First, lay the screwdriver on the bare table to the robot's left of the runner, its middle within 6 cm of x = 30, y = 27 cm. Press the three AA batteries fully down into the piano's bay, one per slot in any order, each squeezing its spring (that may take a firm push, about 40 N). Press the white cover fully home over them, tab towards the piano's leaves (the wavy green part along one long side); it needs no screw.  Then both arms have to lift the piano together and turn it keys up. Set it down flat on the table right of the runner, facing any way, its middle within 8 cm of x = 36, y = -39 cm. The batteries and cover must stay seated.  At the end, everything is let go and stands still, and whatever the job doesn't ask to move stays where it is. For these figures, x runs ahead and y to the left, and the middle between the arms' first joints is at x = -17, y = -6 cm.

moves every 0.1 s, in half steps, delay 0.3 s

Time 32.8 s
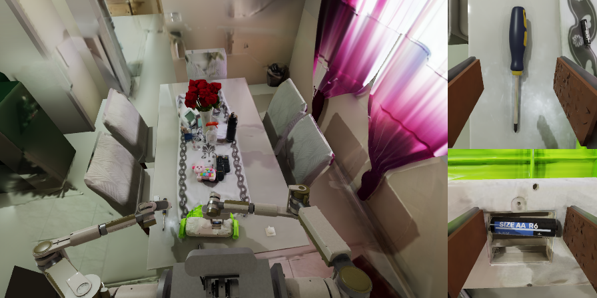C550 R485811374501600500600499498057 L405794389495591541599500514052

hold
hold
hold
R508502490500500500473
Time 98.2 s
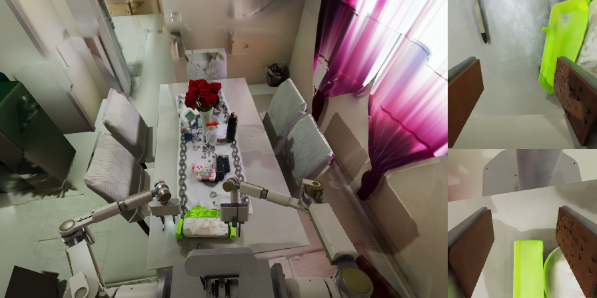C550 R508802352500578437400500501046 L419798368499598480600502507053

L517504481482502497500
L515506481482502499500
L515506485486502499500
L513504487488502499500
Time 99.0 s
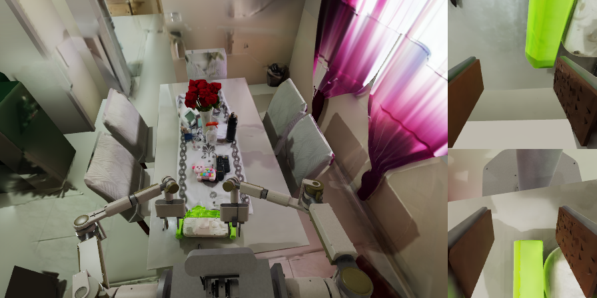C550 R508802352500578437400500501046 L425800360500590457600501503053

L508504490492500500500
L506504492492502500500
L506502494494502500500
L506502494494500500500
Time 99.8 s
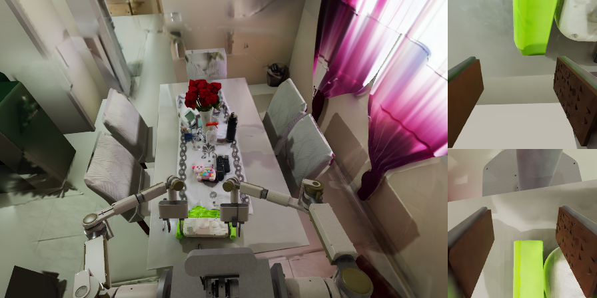C550 R508802352500578437400500501046 L428801356500584446600501502053

L504500496
L504500496498500500500
L502502496496500500500
L502502496
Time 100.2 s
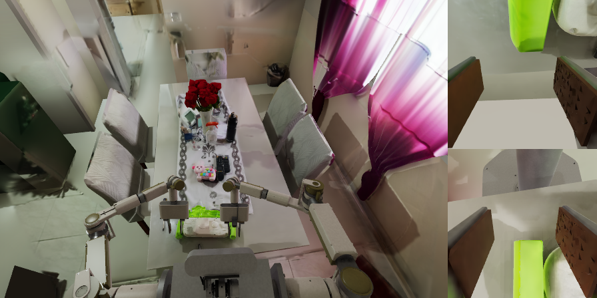C550 R508802352500578437400500501046 L429801355500582443600500501053

L504502496496500500500
L504500496
L504500496498500500500
L502502496496500500500
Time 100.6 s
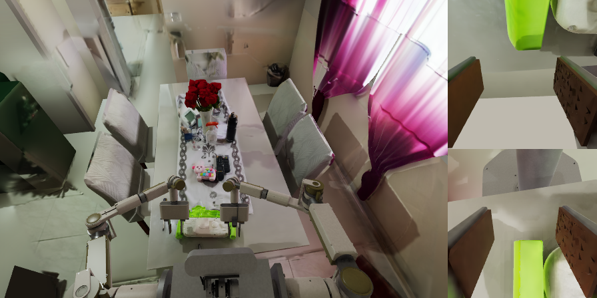C550 R508802352500578437400500501046 L430802354500581441600500501053

L502502496
L502502496496502500500
L502500496
L504500498
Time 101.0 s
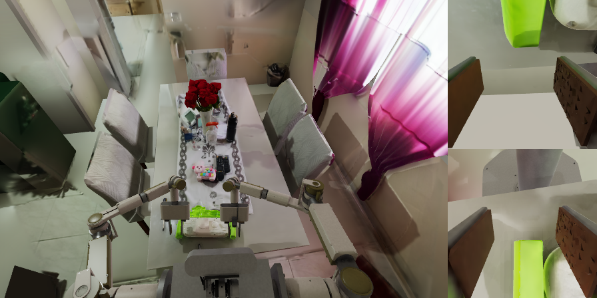C550 R508802352500578437400500501046 L430802354500580439600500501053

hold
hold
hold
hold
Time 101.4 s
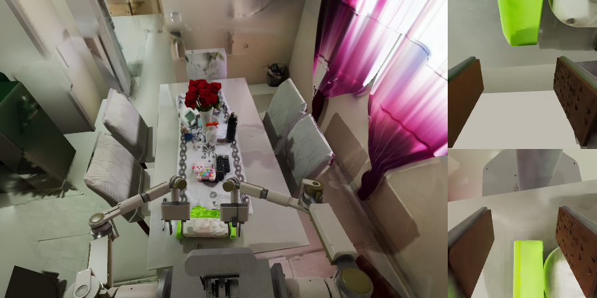C550 R508802352500578437400500501046 L431802353500579438600500500053

R498510500 L500512494500500500495
R496522500 L502522490500500500495
R496526500 L502526490
R498518498 L500520492
R498518498 L500518496
R500522500 L500522500
R500522500 L500522500
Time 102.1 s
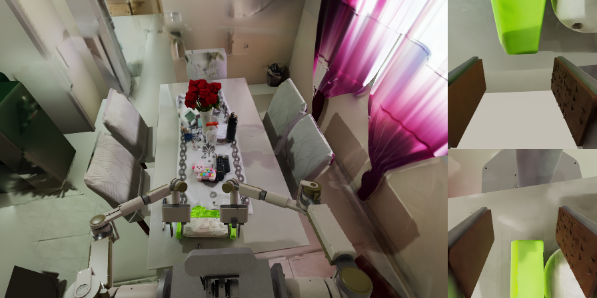C550 R508806351500577437400501500046 L431806351500578438600500500049

R500518500 L500518500
R500518498 L502516498
R500512498 L502510500
R500506500 L500508500
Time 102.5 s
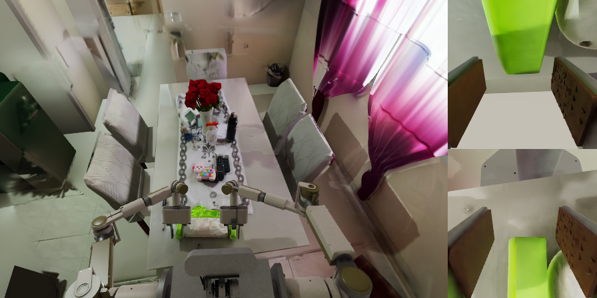C550 R508810351500577437400501500046 L431810351500578438600500500049

R500508500 L500508500
R500506500500500500461 L500506500500500500460
R500502500500500500461 L500502500500500500460
R500500500500500500477 L500500500500500500475
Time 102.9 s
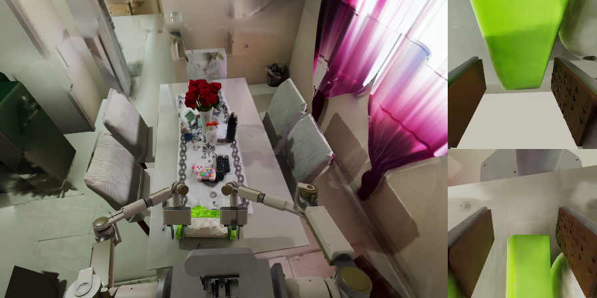C550 R508812351500577437400501500046 L431813351500578438600500500049

R500500500500500500477 L500500500500500500474
R500500500500500500477 L500500500500500500474
R500490500 L500490500
R500480500 L500480500
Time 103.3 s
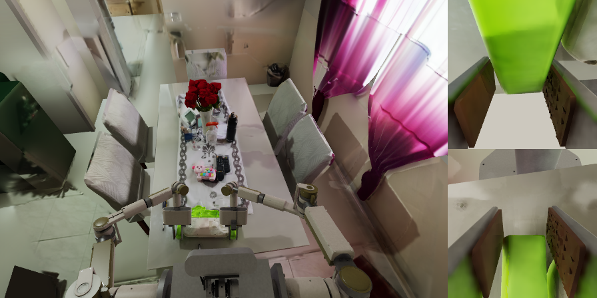C550 R507813351500577437400500500031 L431813351500578438600500500034

R500468502 L500468500
R500462502 L500460502
R500476502 L498476502
R500494502 L500494500
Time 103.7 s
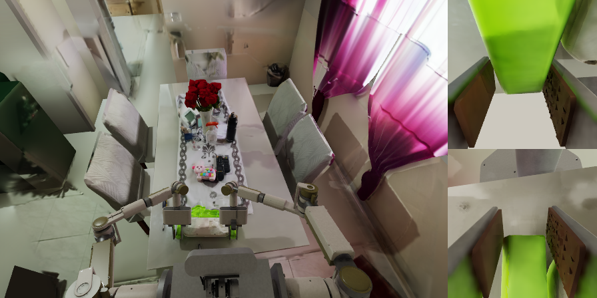C550 R507811351500578437400500500031 L431811350500578438600500500034

hold
hold
R503500512510500500490 L502500508510498500490
R505500524520498501490 L503502514520496501490
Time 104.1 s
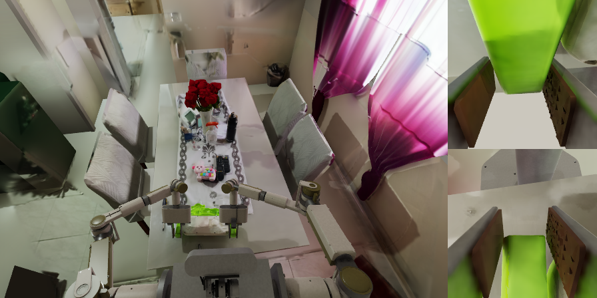C550 R507807351500578437400500500031 L431807351500578438600500500034

R505500518514498501490 L502500510512496501490
R505500518512496501490 L502500510512498501490
R505502526518496499490 L505502516518496501490
R505502528520496499490 L503502518520496499490
R503500518514498501490 L501502512514498501490
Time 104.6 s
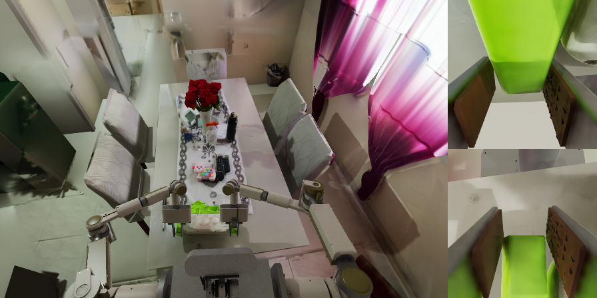C550 R508807355501584445400500498031 L432807353501584446600500502035

R503500520514498501490 L501502512514498501490
R505502526518496501490 L505502516518496501490
R505502528518496501490 L503502518518496501490
R503502520514498501490 L503502514514498501490
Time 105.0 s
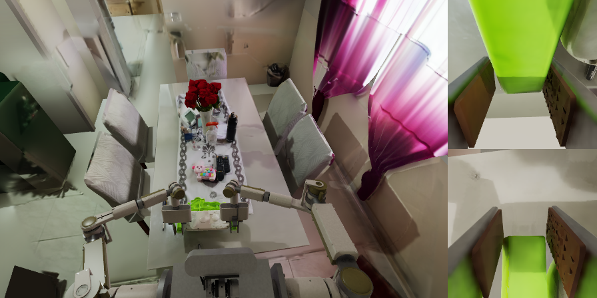C550 R509807359502589455400500496031 L433807356502590455600500504034

R503502522514498501490 L501504514514498501490
R505504526516496501490 L503504518518496501490
R505504528518496501490 L503502518518496501490
R503502526516496503490 L505502516516498501490
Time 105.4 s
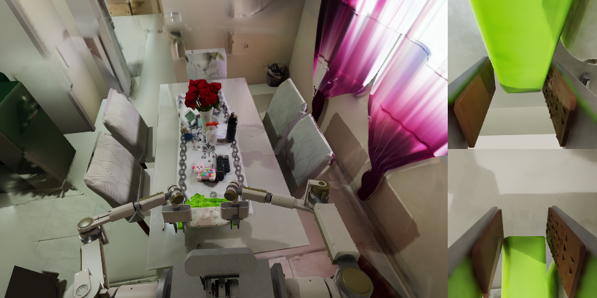C550 R510807365502595468400500494031 L434808360502595469600500507034

R503502526516498503490 L503504518516498503490
R505504528516498501490 L503504518516498503490
R505504526516496501490 L505504518516498501490
R503504526516496501490 L505504520516496501490
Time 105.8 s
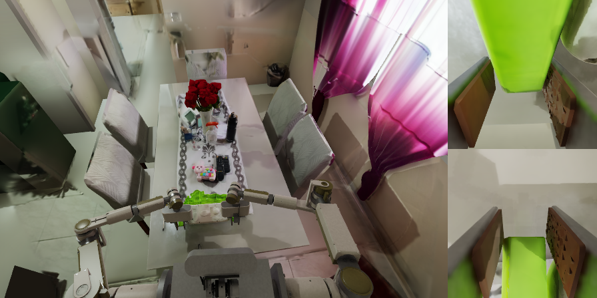C550 R510808372502598481400500491031 L435808364502598482600500510034

R501504514508498500490 L501502512508498500490
R501502516510498502490 L502502510508500500490
R503502526514498503490 L503504518514498503490
R505504526514496501490 L503504518516496503490
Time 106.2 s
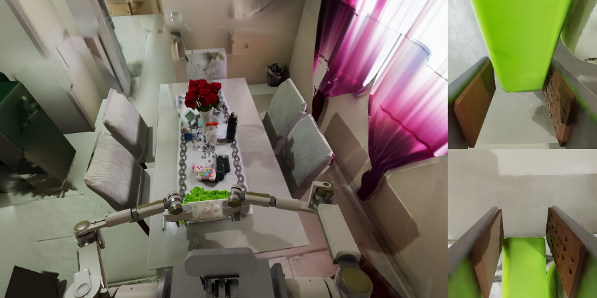C550 R511809377502600491401501489031 L436809368501600493599500512034

R503504526516496501490 L503504518516496501490
R501504520512498503490 L503504514510498500490
R501506518510498502490 L503506514510498502490
R503506524512496501490 L503506520514498503490
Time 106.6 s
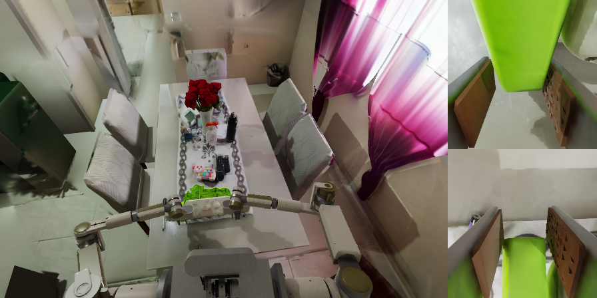C550 R511809383500600502401500488031 L436810372500600504599500514034

R503506524512496501490 L503506518512498501490
R501506524512498503490 L503506516512498501490
R501506520512498503490 L501504514512498503490
R501504512506498500490 L502502508506498500490
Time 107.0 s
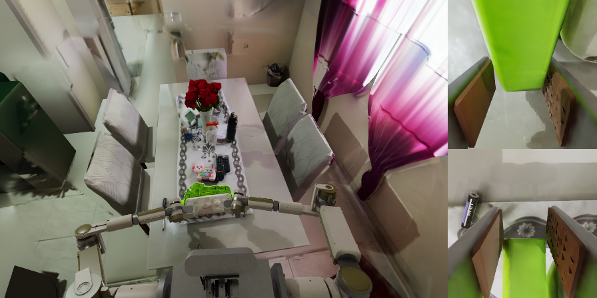C550 R511810388499599511401500486031 L436811376498599513599500515034

R502506510504498500490 L502504508506498500490
R499506514508498500490 L499508512508498502490
R501508514508498500490 L502508510506498500490
R501508512506498502490 L502506508506500500490
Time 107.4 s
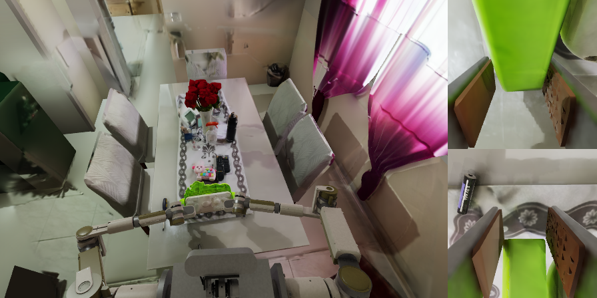C550 R512811391497598518401500485031 L437811379497598519599500516034

R500506510506498502490 L502506508506500502490
R502506510 L502506508506498502490
R502506508504500500490 L502506506
R502504508 L502506504504500500490
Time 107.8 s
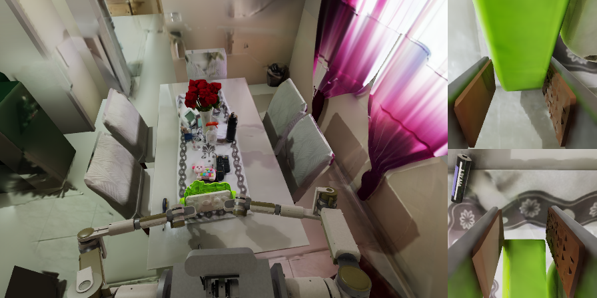C550 R512813394496597523401500484031 L437813381496597524598500517034

R500508504 L500506504
R500508502502498500490 L500508502
R500506500 L500506502
R498506500 L500506500
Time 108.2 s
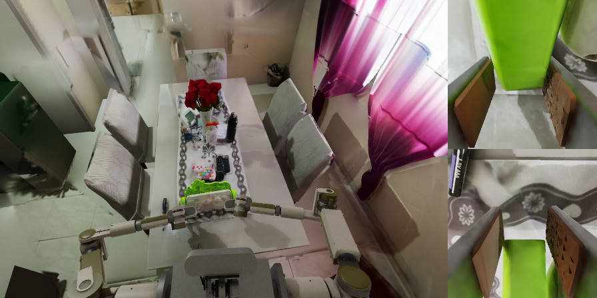C550 R512814396496596526401500483031 L437814383495596528598500518034

R500506502 L500506500
R500506502 L500506502
R500504500 L500504502
R500504500 L500504500
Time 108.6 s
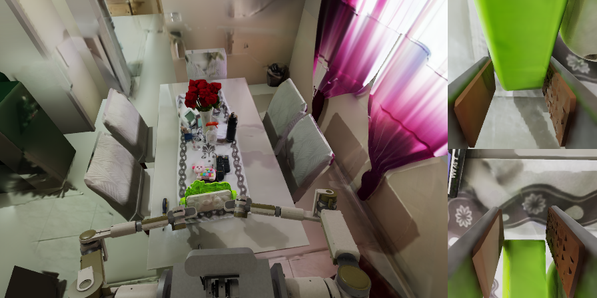C550 R512815396495596527402500483031 L437815383495596528598500518034

R500506502 L500504500
R500504502 L500504502
R500504500 L500504502
R500504500502500500490 L500504500502500500490
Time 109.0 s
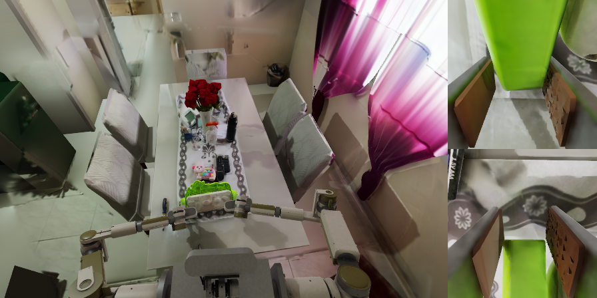C550 R512816397495596527402500483031 L437816383495596528598500518034

R500504500 L500504500
R500506500 L500506500
R500506502 L502506502
hold
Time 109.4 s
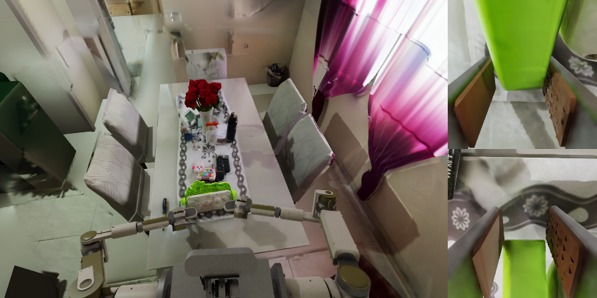C550 R512817397495596527402500482031 L437817383495596529598499518034

hold
hold
hold
hold
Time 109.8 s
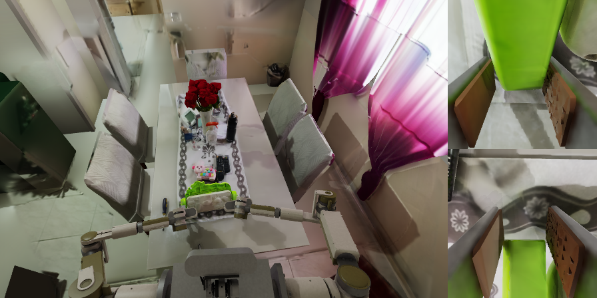C550 R512818397495596528402500482031 L437818383495596529598499518034

L500500500500500500514
L500500500500500500513
L500500500500500500506
hold
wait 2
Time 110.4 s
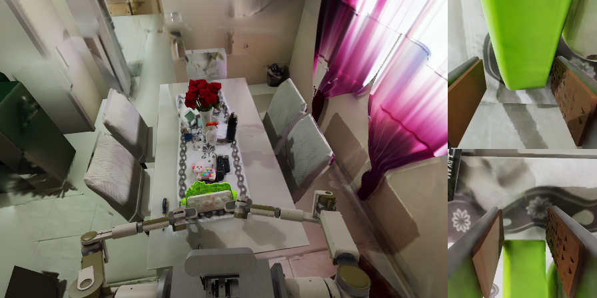C550 R513818397496596527402501482031 L437818383495596529598499518048

L501484488500504496500
L501470476502508492500
L497474480501516488510
L492476490501522486510
L484478499503522484512
L480478509503524482509
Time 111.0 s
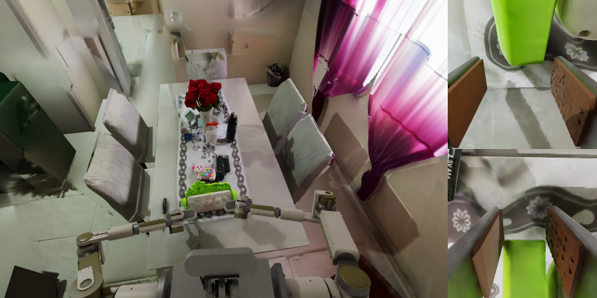C550 R513818397496596528402501483031 L438816380499596529599497515047

L477478515501526482512
L475482517501526482509
L475482517501524480511
L475482517501524480509
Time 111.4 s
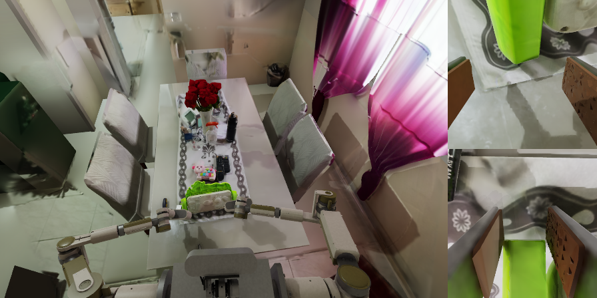C550 R513818397496596528402501483031 L436810380519594529598482493070

L477482519503524480500
L477482519503524480500
L479482519501526480500
L479482521501526480500
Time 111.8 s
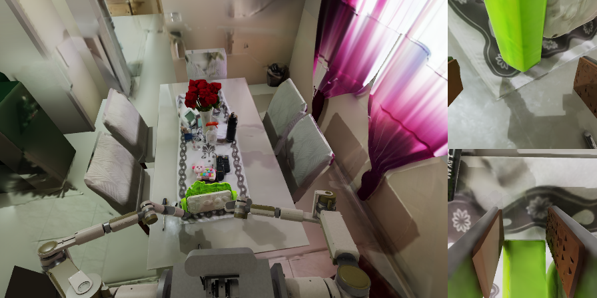C550 R513818397496596528402501483031 L433806383539589523590467472084

L481482519501524480500
L481480519501524480500
L483480517499524480500
L483480519501526480500
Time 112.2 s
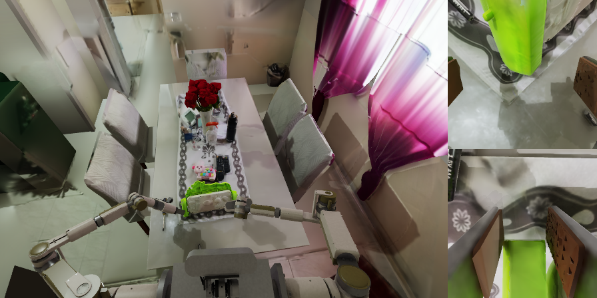C550 R513818397496596528402501483031 L429803386555582516578457455084

L485482521501526480500
L487486523501522480500
L493492514501512488500
L497498514500512490500
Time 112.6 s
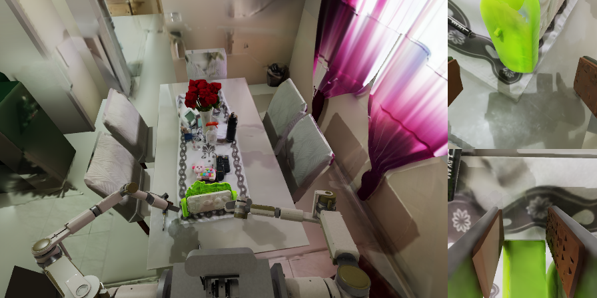C550 R513818397496596528402501483031 L424798390570572502558446439084

L495500518501520486500
L501510522501522484500
L509516518503522484500
L515520515501524482500
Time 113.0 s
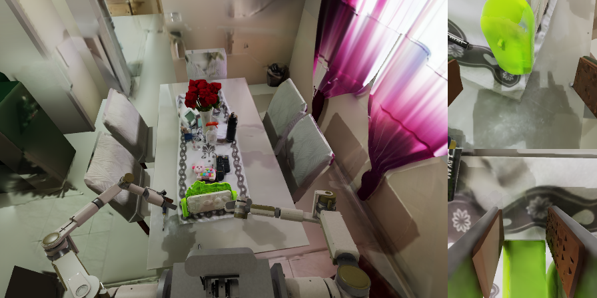C550 R513818397496596528402501483031 L422797394577564492543441431084

L515522515501524482500
L516514509501514488500
L520514505
L520518501
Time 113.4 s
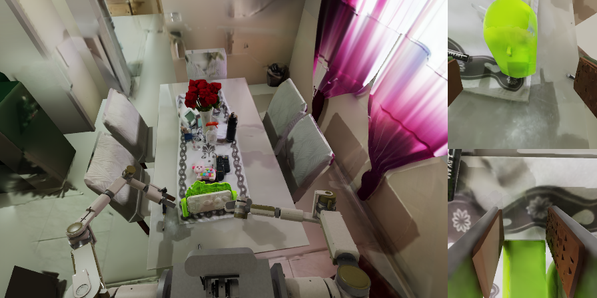C550 R513818397496596528402501483031 L422800397581554479521438424084

L520518499
L516514499500502500500
L512510499
L512508497
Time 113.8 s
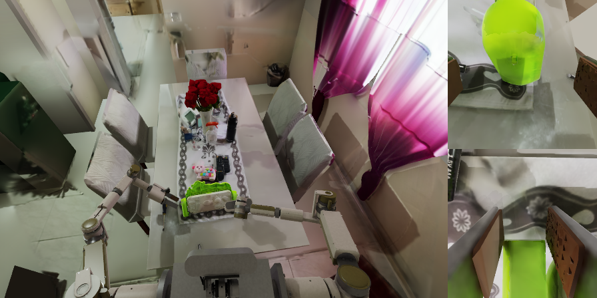C550 R513818397496596528402501483031 L426802398582551475516437424084

L512508497
L514508495
L512508497
L510506496
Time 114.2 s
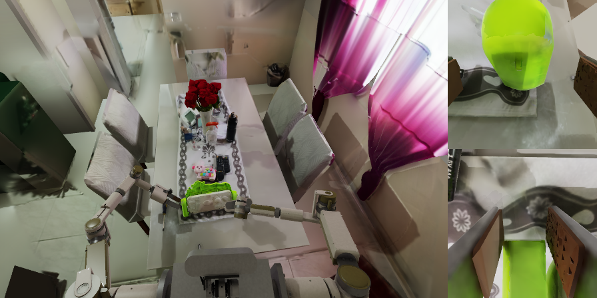C550 R513818397496596528402501483031 L428805398582551475516437424084

L510506496
L508506496
L508504496
L508504498
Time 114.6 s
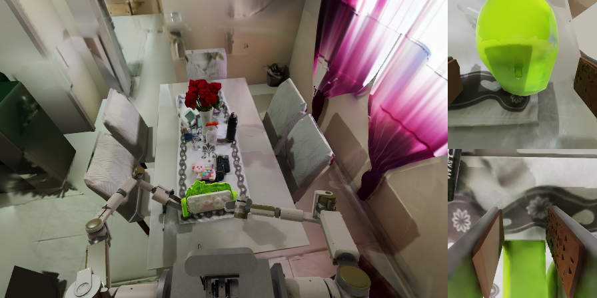C550 R513818397496596528402501483031 L431807397582551475515438423084

L506504498
L506502496
L506502498
L504504498
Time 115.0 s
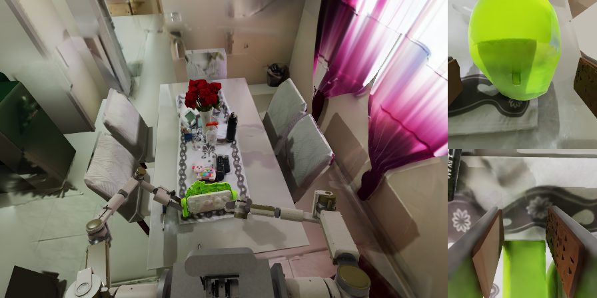C550 R513818397496596528402501483031 L433807396582551475515438423084

L504502498
L502502498
L504502498
L504502498
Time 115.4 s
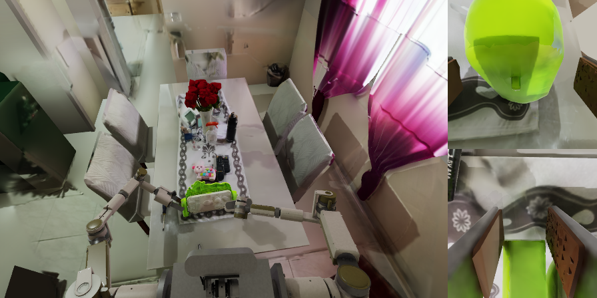C550 R513818397496596528402501483031 L434808396582551475515438423084

L504502498
L504502498
L504502500
L504504500
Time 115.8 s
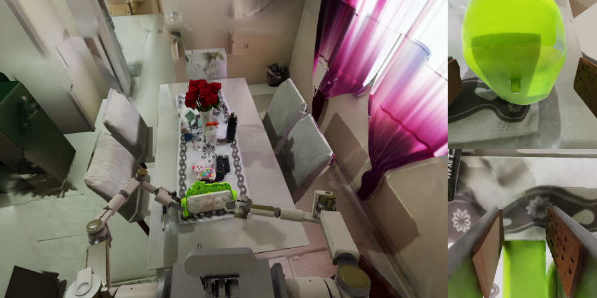C550 R513818397496596528402501483031 L435808396582551475515438423084

L506502498
L504502498
L502502498
L502502498500500500460
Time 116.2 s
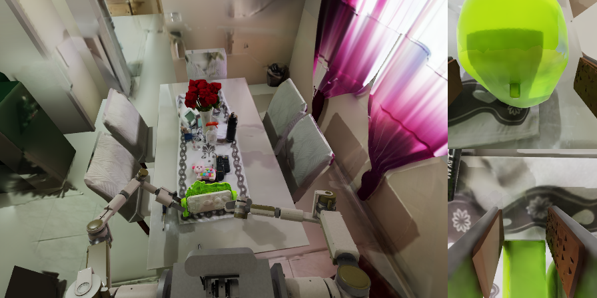C550 R513818397496596528402501483031 L435809396582551475515438423084

L500500498500500500460
L500500500500500500460
L500500500500500500460
L500500500500500500460
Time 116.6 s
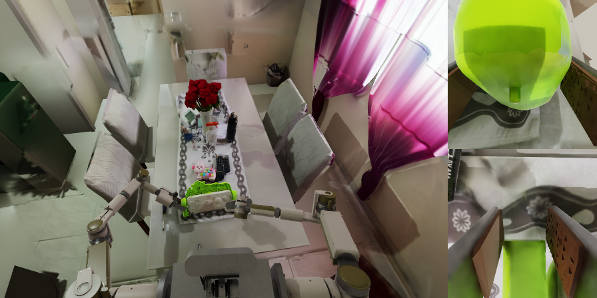C550 R513818397496596528402501483031 L436809395582551475515438423064

L500500500500500500460
hold
hold
hold
